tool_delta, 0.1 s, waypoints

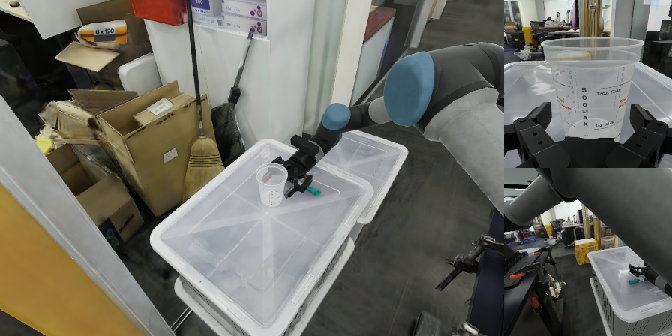R 41 673 601, -71 16 -69, -70 0 72, 85. Camera 713, -3 70 72, 100 5 0

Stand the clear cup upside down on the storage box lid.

R504501505500498500500
